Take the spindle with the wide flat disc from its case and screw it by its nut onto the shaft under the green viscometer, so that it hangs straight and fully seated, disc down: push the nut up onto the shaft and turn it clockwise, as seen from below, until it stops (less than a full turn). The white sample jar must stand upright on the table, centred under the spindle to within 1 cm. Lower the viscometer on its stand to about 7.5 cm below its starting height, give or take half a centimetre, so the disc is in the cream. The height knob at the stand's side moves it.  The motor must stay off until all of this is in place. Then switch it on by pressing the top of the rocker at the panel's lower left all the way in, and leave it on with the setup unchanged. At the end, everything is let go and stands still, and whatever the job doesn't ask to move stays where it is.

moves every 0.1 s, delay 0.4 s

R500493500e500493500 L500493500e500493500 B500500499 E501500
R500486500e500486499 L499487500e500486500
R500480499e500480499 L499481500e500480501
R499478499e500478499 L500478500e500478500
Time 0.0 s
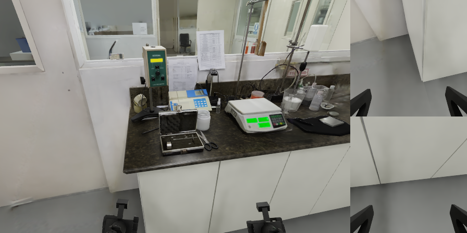C528 R591687360512562577598482499089e579653210 L443684363493560580599512499089e451654211 E500529

R499477500e500477499 L499477501e500477501
R500477500e500477500 L499478501e500477501
R500477500e500477499 L499478500e500477500
R500478500e500478499 L499477500e499478500
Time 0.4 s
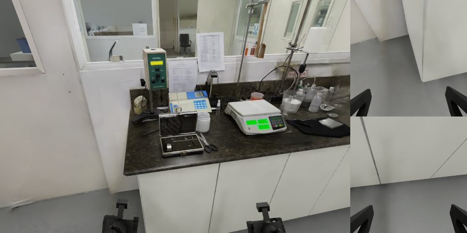C528 R592690362511563577598482500089e582656212 L445687364493560580599512499089e454657212 E500529

R500478500e500478499 L499477500e499478500
R499478499e500478499 L499478500e500478501
R499477499e500477499 L499478500e500477501
R500477500e500477499 L499477501e500477501
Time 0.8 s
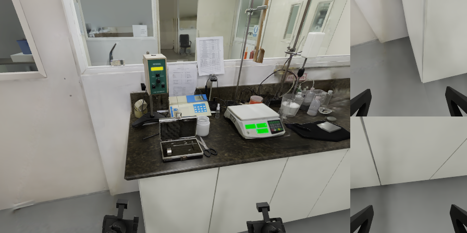C529 R594691363511563577598482500089e583657212 L447688364493560580599512499089e455658212 E500529

R500477500e500477500 L499477501e500477501
R500477500e500477499 L500478500e500478500
R500477500e500478499 L499478500e500478500
R500478500e500478499 L499478500e500478500
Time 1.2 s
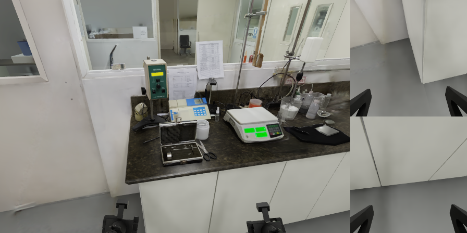C528 R591690362512563577598482499089e579656212 L444686366494560580599512498089e451656214 E500529

R499478500e500477499 L499478500e500477500
R499484499e500483499 L499484500e500483500
R500490499e500490499 L499490500e500490501
R500496500e500496500 L499496500e499496501
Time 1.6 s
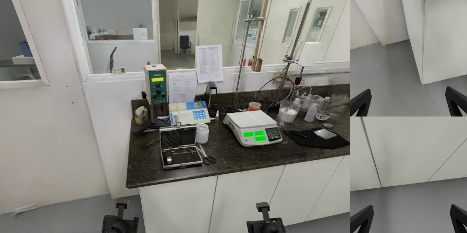C528 R595687361511563577598482501089e585653211 L448684362493560579599512500089e457654210 E500529

Re500498500 Le499498501
Re500498500 Le500498501
Re500498499 Le500498501
hold
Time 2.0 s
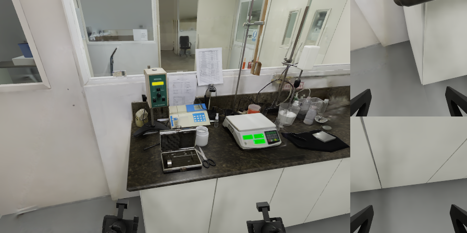C528 R589691363513562577598482498089e576658213 L442688368494560580599512498089e447658215 E500529

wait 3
R499480498504491505500 L513489494503506498500
R498461497508482510500 L525479487506512495500
R507448495511479510500 L529474481507516494500
R514450494510481508500 L529476479507516495500
R504452494509479509500 L528475480507515495500
R499453494509478510500 L529474480507515494500
R502451495510479511500 L530475481507515494500
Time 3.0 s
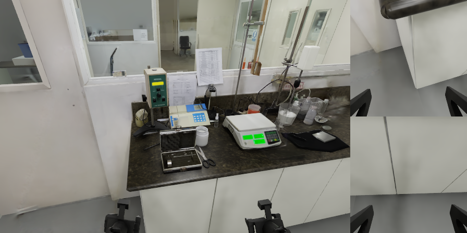C528 R585682363492557582599494514089e583656211 L448683365506556583599508488089e444658212 E500529

R504451496510480510500 L530475481507515495500
R504451497510480510500 L530475481507515495500
R503452497510479510500 L530474481507516494500
R503449498510479511500 L529474481507515494500
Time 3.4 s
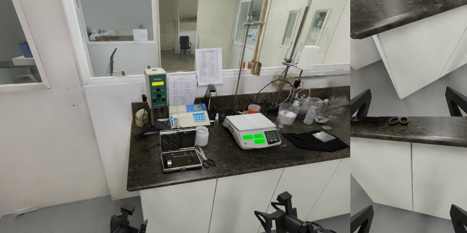C528 R586663361459541582590505543089e601652209 L460673357528546584594502467089e437656204 E500529

R503448499510480511500 L529474481508515494500
R504448500510481511500 L531474481508515494500
R503448499511480511500 L531475481507515494500
R503448499511480511500 L530474481507515494500
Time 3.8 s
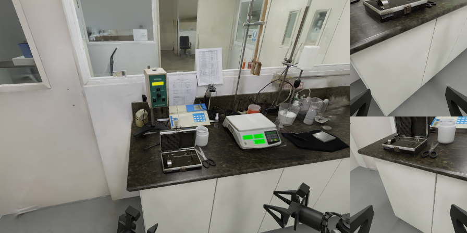C528 R585644358430521569571511569089e612647214 L472663350550535580585498448089e431654199 E500529

R502448500510480511500 L530473481507515494500
R501448499510480511500 L530473482507515495500
R502447499511480511500 L530473482508516494500
R502466502507488507500 L517482490505509496500
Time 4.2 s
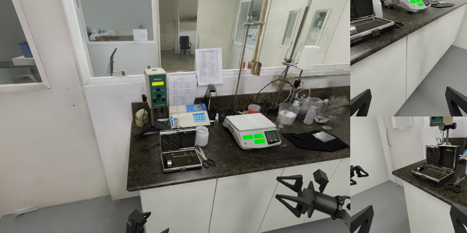C528 R585624356411499546546509588089e617643225 L484653342568521570572497431089e426653198 E500529

R502485505503497502500e506492511 L504491499502502499500
R501498502e506495500 L500498501
R501502499
hold
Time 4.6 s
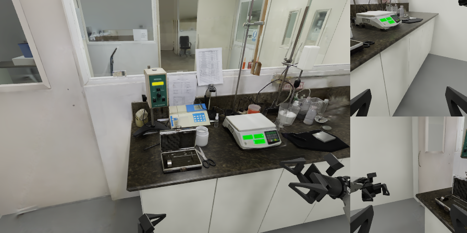C528 R585606354404480518518502598089e619640238 L496645334583510555556499417089e424652199 E500529

hold
hold
B503504498
B507507496
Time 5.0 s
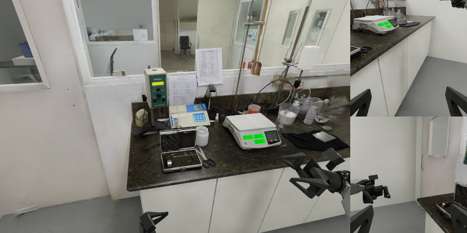C528 R585604355404479516517500599089e620638242 L497643334583508554555500416089e424652200 E500529

B510511495
B513514495
B513515494
B514515494
B514515494
B514515494
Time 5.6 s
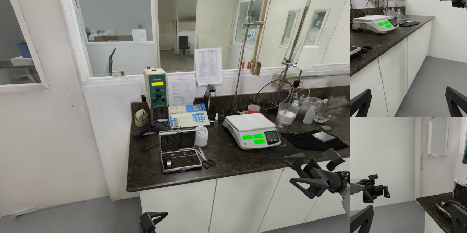C528 R585604355404479517517500599089e620638241 L497643335583508554555500416089e423652201 E500529

B514515495
B513515495
B513515495
B513515494
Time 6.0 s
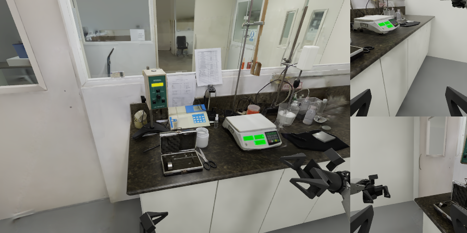C529 R588603350404479516517500599089e623638237 L500643329583509555555500416089e427651195 E500529

B513516494
B514516494
B514516495
B514515495
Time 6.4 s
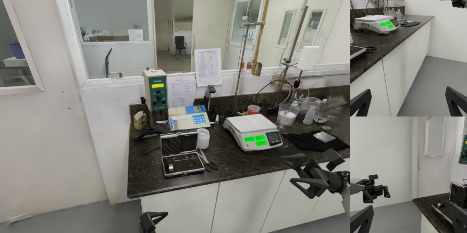C529 R588604351404479516516500599089e623639237 L500644330583509555555500417089e426652196 E500529

B514515494
B513515494
B513515494
B513515494
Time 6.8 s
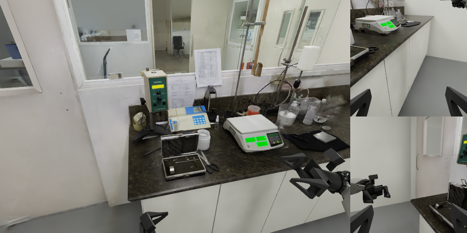C529 R589603351404479516517500599089e624637238 L500642331583508555555500416089e427651196 E500529

B514515495
B514515495
B514516495
B513516494
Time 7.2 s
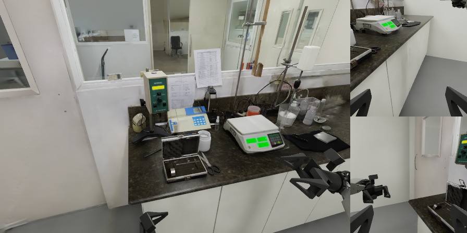C529 R586603353404479516516500599089e621637240 L498642332583508555555500417089e425651198 E500529

B513516494
B513515494
B514515494
B514515495
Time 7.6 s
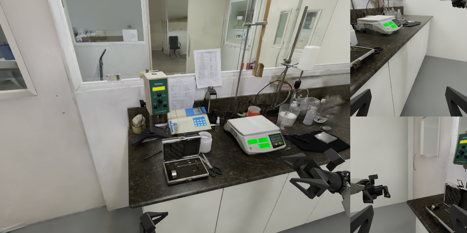C529 R586605348404479516516500599089e622639235 L498644327583508555555500417089e425653192 E500529

B514515495
B513515495
B513515494
B513516494
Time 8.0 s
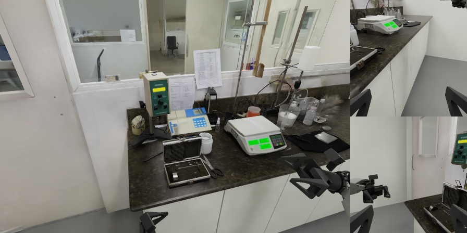C529 R590605353404479516516500599089e625640240 L502645332583508555555500417089e429653198 E500529

B513516494
B514516494
B514515495
B514515495
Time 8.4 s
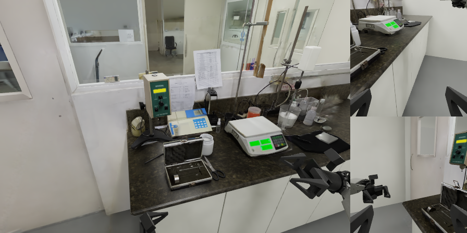C528 R587602353403479515516500599089e623636240 L499641332583508556556500417089e427650197 E500529

B514515495
B513515494
B513516494
B513516494
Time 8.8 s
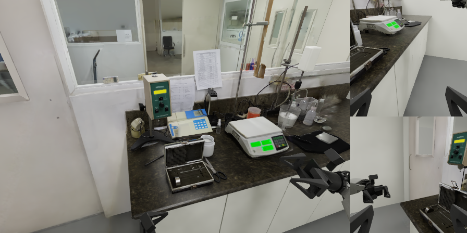C528 R589601354404479516516500599089e624635241 L501640333583508555555500417089e428649198 E500529

B513516494
B514515495
B514515495
B514515494
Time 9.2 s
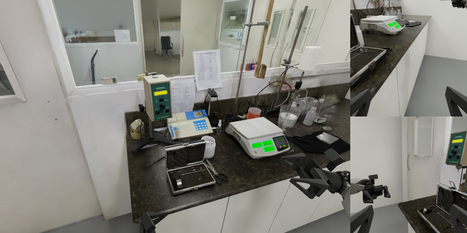C529 R587603351404479516516500599089e623637238 L499642330583508555555500417089e426651196 E500529

B513515494
B513515494
B513515495
B513515495
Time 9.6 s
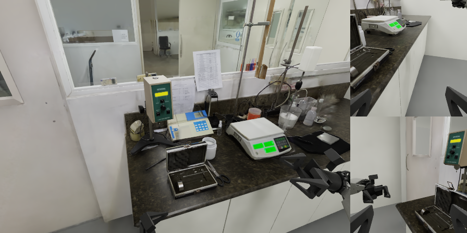C529 R590606350403479516516500599089e626641237 L502645328583508555556500417089e430654194 E500529

B514516495
B514516494
B514516494
B513516494
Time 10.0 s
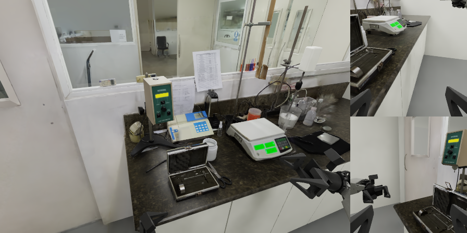C529 R587607347403479516516500599089e623641234 L499646325583508555556500417089e427655191 E500529

B513515494
B513515495
B513515495
B513515495
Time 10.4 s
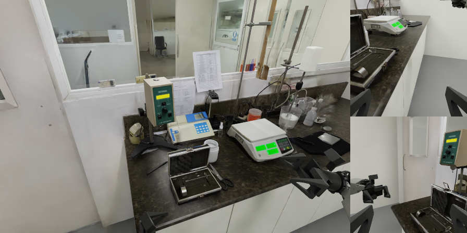C529 R589604355404479516517500599089e624639242 L501644335583508555555500416089e428652200 E500529

B513515494
B514515494
B514516494
B514516494
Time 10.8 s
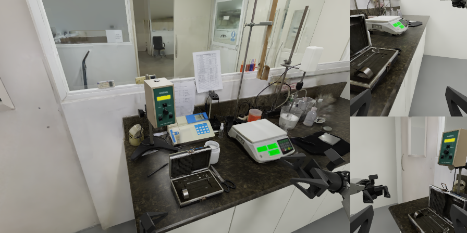C528 R591603355404479516516500599089e626637241 L503642334583508555555500417089e430651199 E500529

B513516495
B513516495
B513515495
B513515494
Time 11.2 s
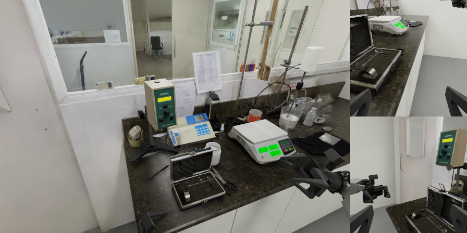C528 R587602353404479516517500599089e622637239 L499642332583508555555500416089e426651198 E500529

B513515494
B513515494
B513515494
B514516495
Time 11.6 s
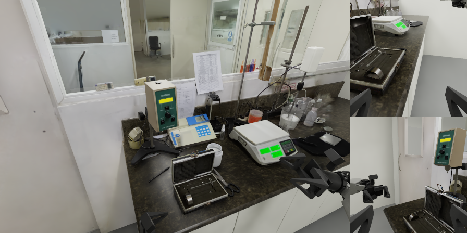C529 R589604353404479516517500599089e624639239 L500644332583508555555500416089e427652198 E500529

B514516495
B514516495
B513516494
B513515494
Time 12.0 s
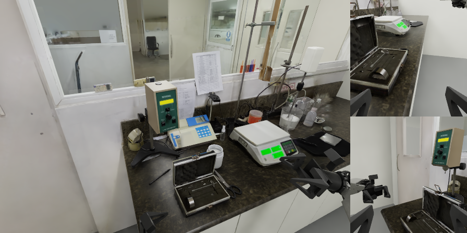C528 R587600353403479515516500599089e623635241 L499640332583508555556500417089e427648197 E500529

B513515494
B513515495
B513515495
B513515494
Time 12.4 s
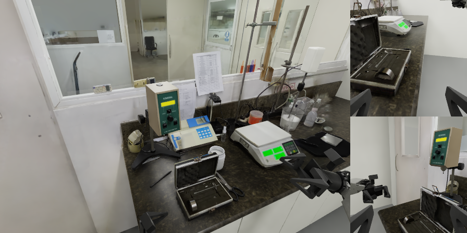C529 R585605350403479515515500599089e622639237 L497644328582508556556500417089e426653193 E500529

B513515494
B513516494
B513516495
B514516495
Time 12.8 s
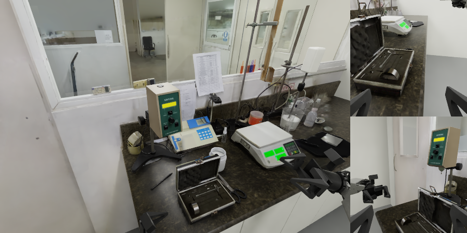C529 R588604354404479516516500599089e624638241 L500643333583508555555500417089e428652198 E500529

B514516495
B514515494
B513515494
B513515494
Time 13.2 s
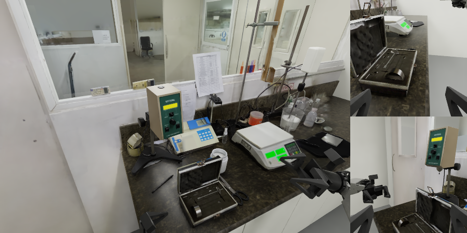C528 R588600352404479516516500599089e624634239 L500639331583508555555500417089e428648196 E500529

B513515494
B513516495
B513516495
B513516495
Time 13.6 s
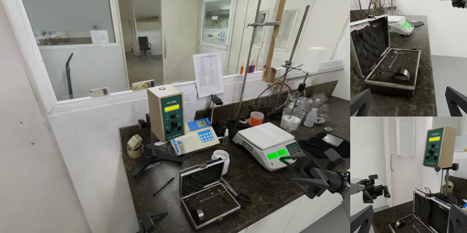C529 R591604354403479516516500599089e627638241 L503643333583508555556500417089e431652198 E500529

B513515494
B513515494
B513515494
B513515494
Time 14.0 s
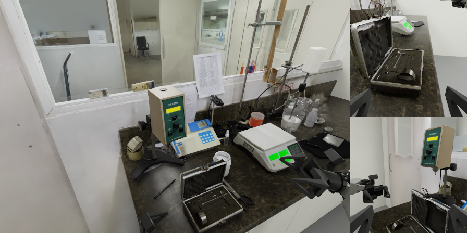C528 R588604352404479516516500599089e624638239 L500643331583508555555500417089e428652197 E500529

B513516495
B513516495
B513516495
B514516494
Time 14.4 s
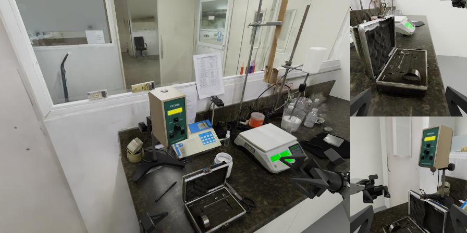C529 R590604352404479517517500599089e625639239 L502644332584508554555500416089e428652198 E500529

B514515494
B514515494
B513515494
B513515495
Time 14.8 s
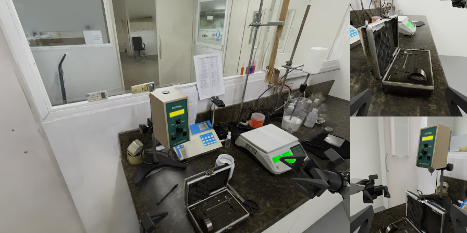C529 R589603352403479515515500599089e626637239 L501642330583508556556500417089e429651195 E500529

B513516495
B513516495
B513516494
B513516494
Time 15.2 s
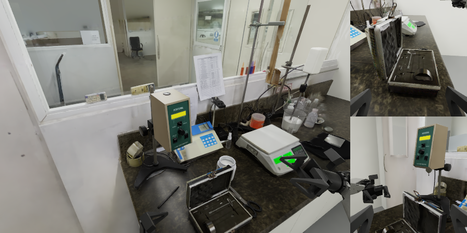C529 R586603350403479515516500599089e622638237 L498643329583508556556500417089e426651194 E500529

B513515494
B513515494
B513515495
B513515495
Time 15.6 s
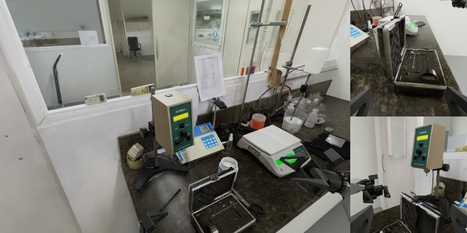C528 R588604353403479515516500599089e624638240 L500643332583508555556500417089e428652197 E500529

B513516495
B513516494
B513516494
B513516494
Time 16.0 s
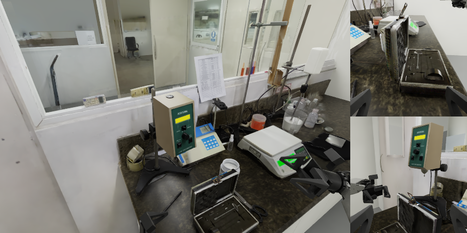C529 R589604352404479516516500599089e625638239 L501643331583508555555500417089e429652196 E500529

B513515494
B513515495
B513515495
B513515495
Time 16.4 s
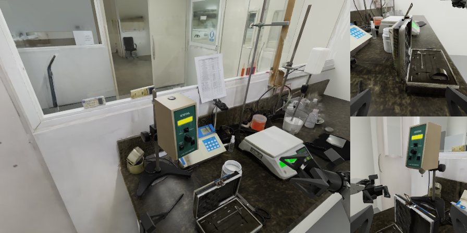C529 R589605351404479516516500599089e625639238 L501644330583508555555500417089e429653195 E500529

B513516494
B513516494
B513516494
B513516494
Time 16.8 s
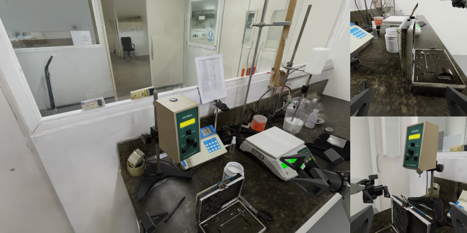C529 R590606356404479517517500599089e624640243 L501645336584508554555500416089e427654202 E500529

B513515495
B513515495
B513515495
B513515494
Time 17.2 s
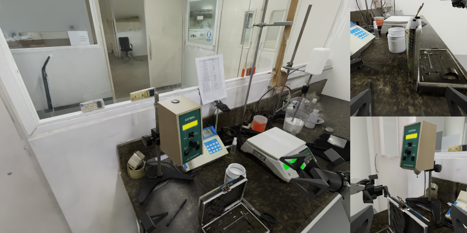C528 R589602355404479516516500599089e624637242 L501641334583508555555500417089e428650200 E500529

B513516494
B513516494
B513516494
B513516495
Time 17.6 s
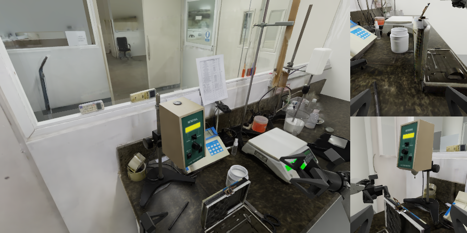C528 R589605354403479515515500599089e625639241 L501644332583508556556500417089e429653197 E500529

B513515495
B513515494
B513515494
B513515494
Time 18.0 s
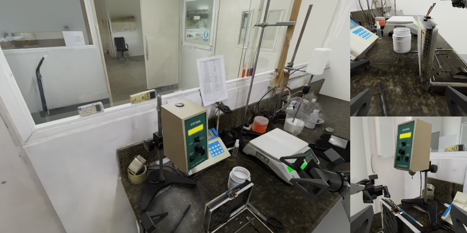C528 R587604352403479516516500599089e623638239 L499643330583508555556500417089e427652196 E500529

B510512496
B506508498
B503505499
hold
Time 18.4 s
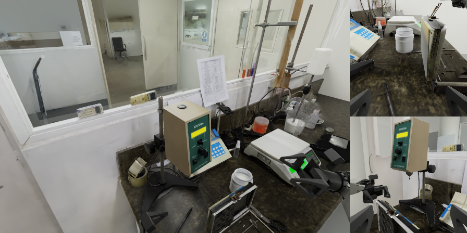C529 R588604351404479516516500599089e624639238 L500644331583508555555500417089e428652196 E500529

hold
hold
L510501511
L519503522
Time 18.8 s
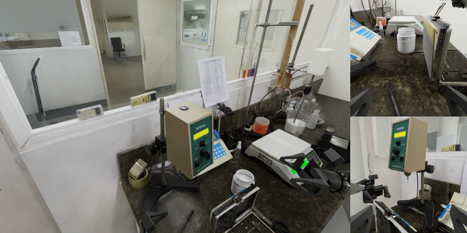C529 R589604353403479515515500599089e626638240 L501643331583508556556500417089e430652197 E500529

L523502528
L522500530
L523503530
L523503529
L524501528
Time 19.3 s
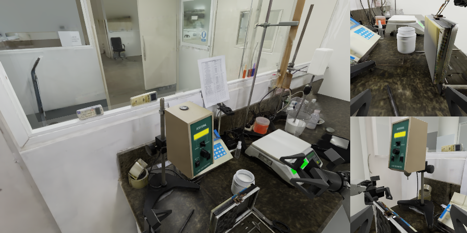C529 R589604353403479515515500599089e626638240 L505644335583509555556499417089e432653201 E500529

L524501529
L524501526
L526500525501502500500
L528499525501503500500
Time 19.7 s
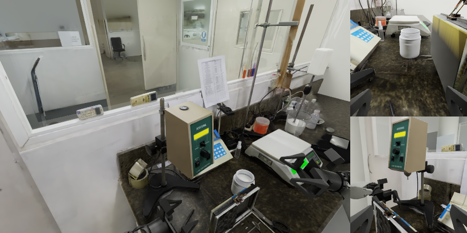C529 R589604353403479515515500599089e626638240 L514646346583508556556499417089e439656212 E500529

L527498524
L528495523501503499500
L531496523501503499500
L529498522500503500500
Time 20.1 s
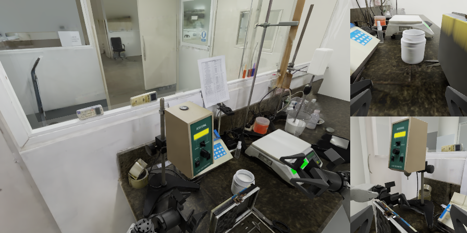C529 R589604353403479515515500599089e626638240 L524648356583509555555499417089e446657223 E500529

L529495522501505500500
L531495522501507500500
L525496520501506500500
L526494519501508500500
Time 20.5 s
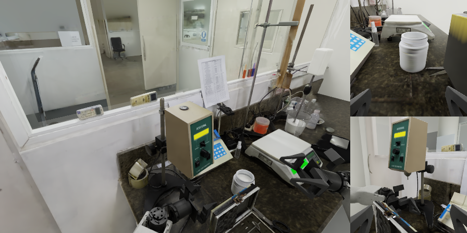C529 R589604353403479515515500599089e626638240 L535649364585509552552499415089e453656234 E500529

L525495517501509500500
L524497516500508500500
L514493511501505499500
L512494508501505499500
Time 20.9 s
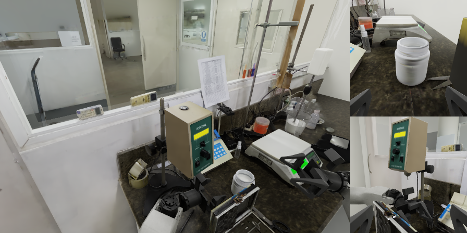C529 R589604353403479515515500599089e626638240 L545649372589509544544499410089e459653246 E500529

L512497508501505500500
L513500507500504500500
L511498505500504500500
L509496504500504499500
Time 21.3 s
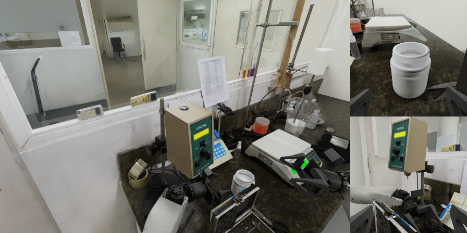C529 R589604353403479515515500599089e626638240 L553648377593509536536500407089e463649256 E500529

L508495505500503499500
L508496505501502499500
L508497504501503500500
L508498503e499492511
